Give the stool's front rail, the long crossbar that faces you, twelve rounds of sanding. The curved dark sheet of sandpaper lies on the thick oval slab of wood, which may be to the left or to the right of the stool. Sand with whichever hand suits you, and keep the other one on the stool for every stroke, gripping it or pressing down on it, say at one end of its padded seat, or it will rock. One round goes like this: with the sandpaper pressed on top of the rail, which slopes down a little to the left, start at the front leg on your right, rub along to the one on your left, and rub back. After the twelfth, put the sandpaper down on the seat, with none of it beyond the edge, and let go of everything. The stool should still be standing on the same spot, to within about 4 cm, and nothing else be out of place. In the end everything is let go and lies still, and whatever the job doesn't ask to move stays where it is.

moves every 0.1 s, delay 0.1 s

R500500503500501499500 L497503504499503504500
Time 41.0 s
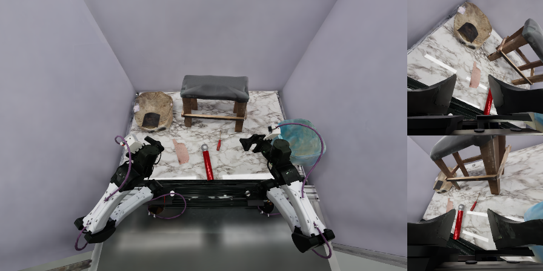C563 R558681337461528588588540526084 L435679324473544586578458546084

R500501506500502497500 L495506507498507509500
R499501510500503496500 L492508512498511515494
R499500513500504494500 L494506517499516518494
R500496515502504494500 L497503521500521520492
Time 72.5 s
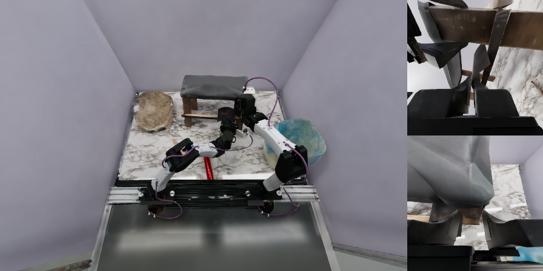C563 R557689392507550587600494495055 L534698381527499596510599498004

L451520510498496511497
L450520510498495510497
L448521510498495510497
L449521510498495509497
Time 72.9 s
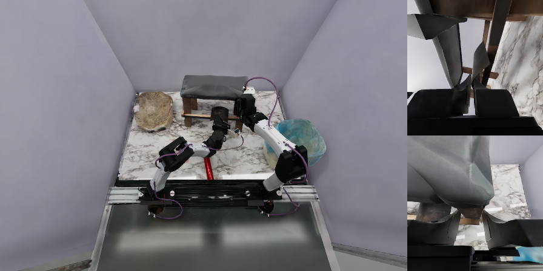C563 R557689392507550587600494495055 L523698382529498596508600499004

L452521508497496508497
L450522509497496508497
L449522509497496508497
L452522508497496508497
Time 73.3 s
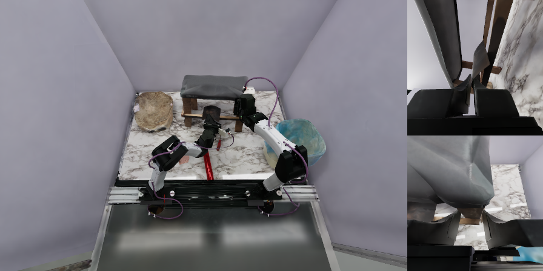C563 R557689392507550587600494495055 L509699385528497596508600500004

L450520508496496507497
L450517508496496507497
L452515507496496506497
L481519504496497503497
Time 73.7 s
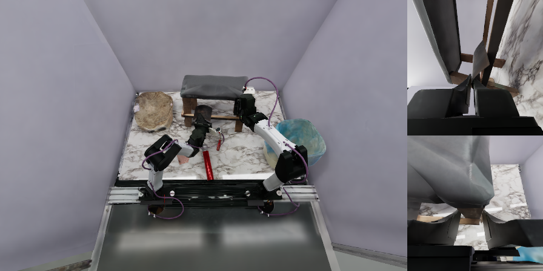C563 R557689392507550587600494495055 L495700386527498596507600500004

L512523500496498500497
L526527499495496498497
L538525498496495498497
L549524496495498500497
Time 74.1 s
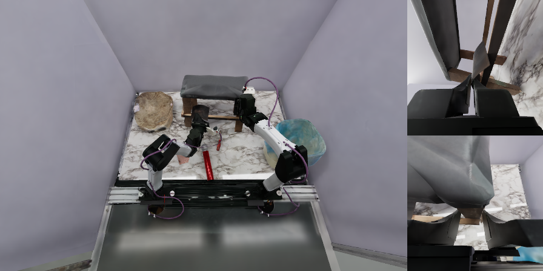C563 R557689392507550587600494495055 L493700387524497597510600501004

L556523493495501502497
L559524491494502503497
L558524492494501504497
L554524494494500504497
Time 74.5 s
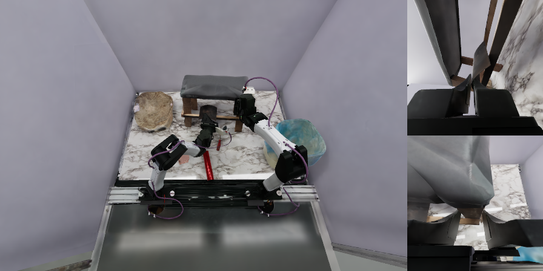C563 R557689392507550587600494495055 L507699386524496597512599502004

L554524493494500505497
L554524492495500505497
L553524492495500505497
L554521492495500504497
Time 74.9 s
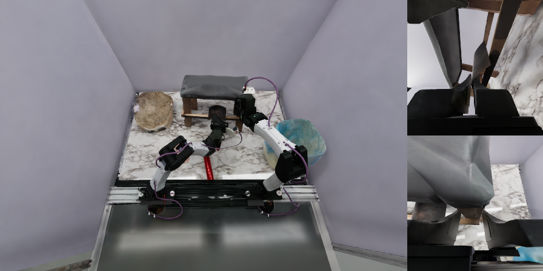C563 R557689392507550586600494495055 L522698385524497597512599501004

L553518491495500504497
L553515491496499503497
L522517494497499507497
L490518499498497512497
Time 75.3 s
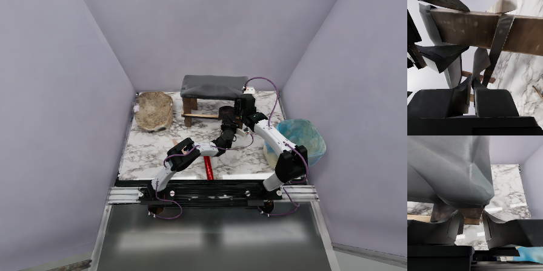C563 R557689392507550587600494495055 L536697383524498597512599499004

L478519502498501514497
L466518502498501513497
L456519506498499511497
L451520508498498510497
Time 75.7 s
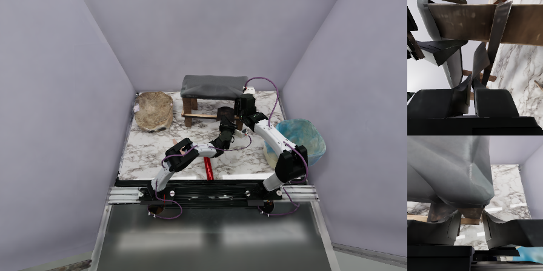C563 R558689392507550587600494495055 L532698382528498596509600499004

L448521510498496509497
L447521510498496509497
L448522509497496508497
L446522509497496508497
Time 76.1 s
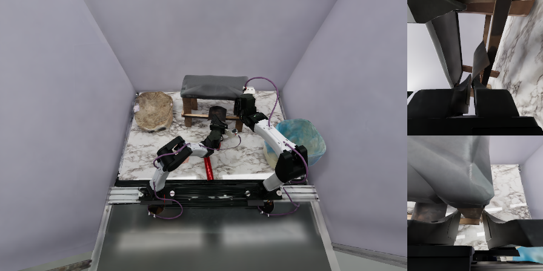C563 R558689392507550586600494495055 L518698383528498596508600500004

L446522509497496508497
L447522509497496508497
L447520509497496507497
L447517508496496507497
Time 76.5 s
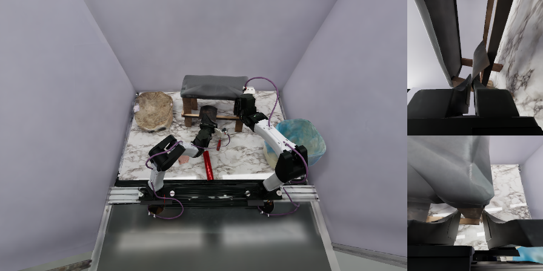C563 R558689392507550586600494495055 L503699385528497596508600500004

L448515508496496506497
L477519504496497503497
L509523501496498500497
L526527499496496498497
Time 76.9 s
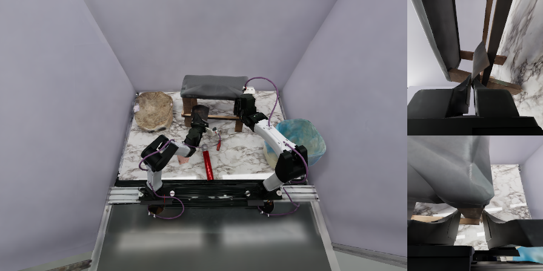C563 R557689392507550587600494495055 L492700387528498596507600500004

L537525499496496498497
L549524497496498500497
L556524493495501502497
L560523491494501503497
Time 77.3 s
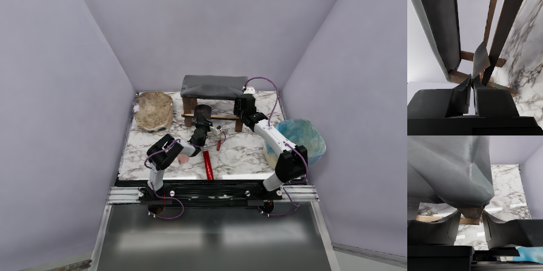C563 R557689392507550587600494495055 L497700387522496597511599502004

L558524492494501504497
L555524493494500504497
L554524493495500505497
L553524493495499505497
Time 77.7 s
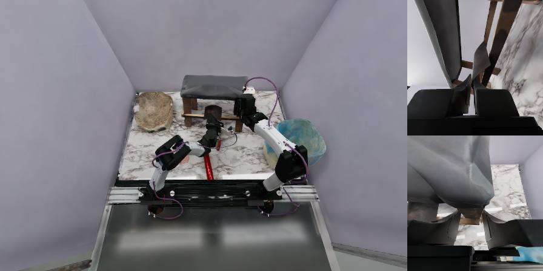C563 R557689392507550586600494495055 L515699385524496597512599501004

L553524492495500505497
L554521491495500504497
L552518491495500504497
L548516492495500503497
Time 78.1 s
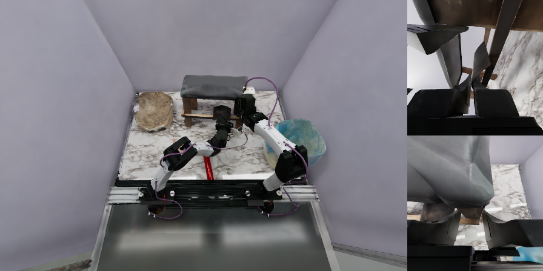C563 R557689392507550586600494495055 L527698384524496597512599501004

L537517493496499504497
L508505497496498503497
L491491501497501502497
L492492500498502501497
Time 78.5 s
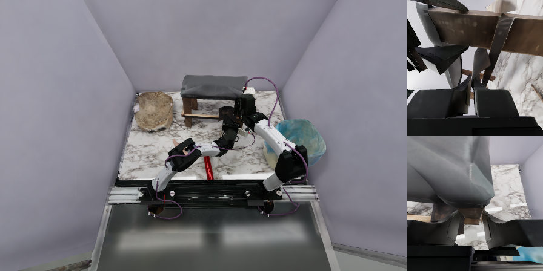C563 R557689392507550586600494495055 L536698383522499597511599498004

L495491498
L499494501
L502502500
L502504500
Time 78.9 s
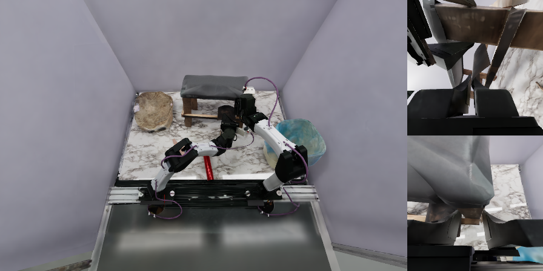C563 R557689392507550586600494495055 L534694382524500597511599498004

L502503500
L502503500
L501503500
L501502500
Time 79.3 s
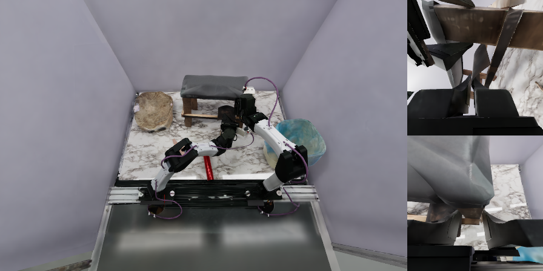C563 R557689392507550586600494495055 L534695382524500597510599497004

L501502500
L501502500
L501502500
L501502500
L504508500
L506514500499500501497
L507521500
L507527500
L491524503500499505497
L475517504501499510497
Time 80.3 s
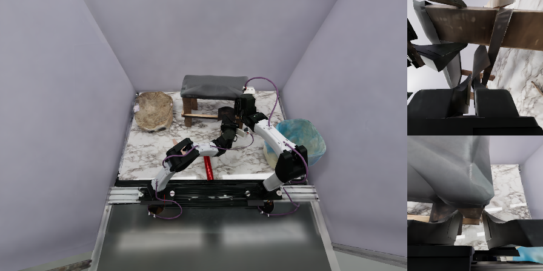C563 R557689392507550586600494495055 L535698382524501597510599497004

L470517504500499513497
L458518505499498513497
L448519509498496512497
L445520510497495511497
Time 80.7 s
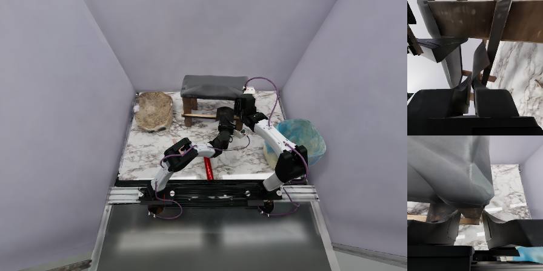C563 R557689392507550586600494495055 L532698382529498596509600499004

L441520511497494511497
L440521511497493510497
L444521509497494510497
L442521509496493509497
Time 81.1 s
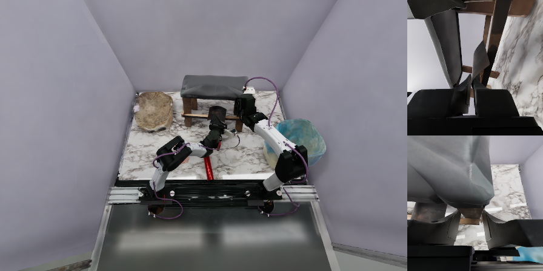C563 R557689392507550586600494495055 L517699384530497595509600500004

L441521509496493509497
L443521508495493509497
L441519508495494508497
L441516508495494508497
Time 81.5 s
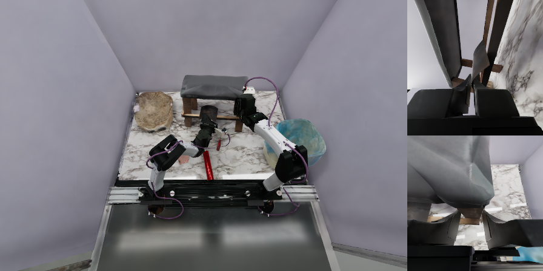C563 R557689392507550586600494495055 L504699386529497596508600501004

L444515506495495507497
L473519503495495504497
L504522499495496501497
L525526496495496499497
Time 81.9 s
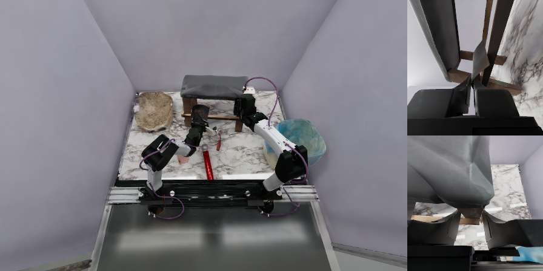C563 R557689392507550586600494495055 L492700387528498596507600500004

L537524496495496499497
L548523494495498501497
L555523490494502502497
L560523488494503503497
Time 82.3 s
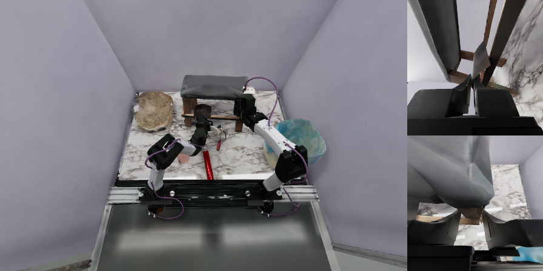C563 R557689392507550586600494495055 L499699388520496598511599502004

L559523488493503504497
L556523490493502504497
L556523489494502504497
L556523489494502505497
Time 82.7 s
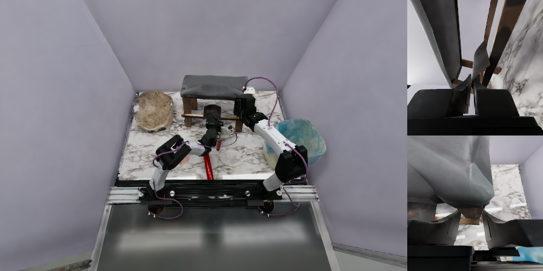C563 R557689392507550586600494495055 L514699386522496598511599501004

L554523489494502505497
L556520488494502504497
L556517487494502503497
L555514487495502503497
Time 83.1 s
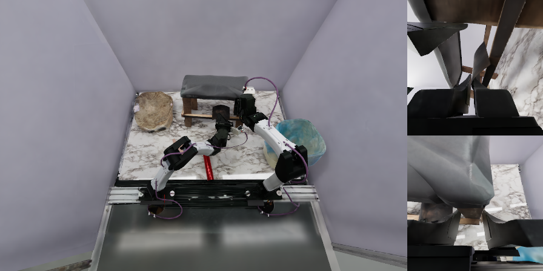C563 R557689392507550586600494495055 L526698385522497598511599501004

L524516491496501507497
L491517496497500512497
L475517499497501514497
L462518501497501513497
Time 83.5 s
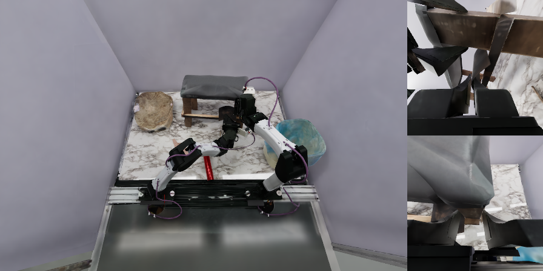C563 R558689392507550586600494495055 L536698383522498597511599500004

L453519504497498512497
L447519507497497511497
L442520509497496510497
L440521510497495510497
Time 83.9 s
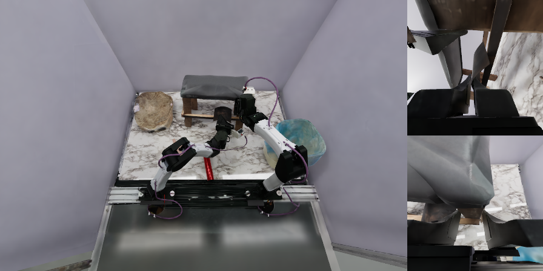C563 R558689392507550586600494495055 L527698382529498596508600500004

L440521510497494510497
L440521510497494509497
L439521509496494509497
L439522509496494509497
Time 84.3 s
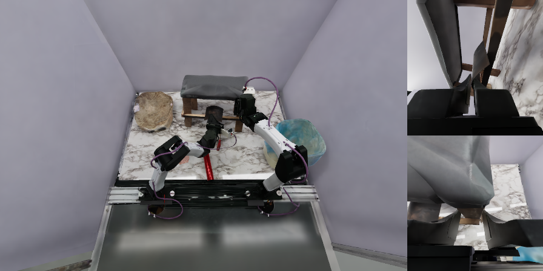C563 R558689392507550586600494495055 L513699384530497595508600500004

L438519509495494509497
L439517508495494508497
L440515507495494507497
L470519504495495504497
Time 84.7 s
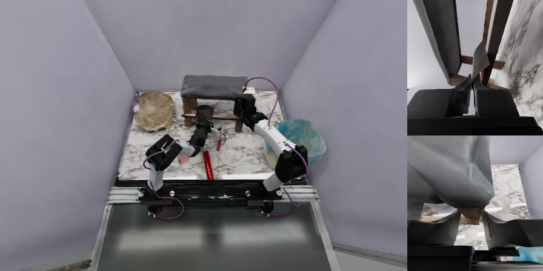C563 R558689392507550586600494495055 L497700387528498596507600500004

L502523500495496501497
L524526496495497498497
L536524496495496499497
L547523494495499501497
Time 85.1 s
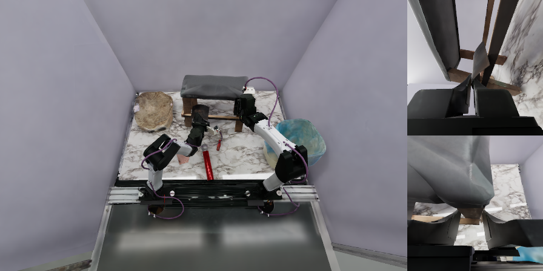C563 R557689392507550586600494495055 L493700388523497597509600501004

L557523490494502502497
L561523488494503503497
L559523488493503503497
L556523489493502504497
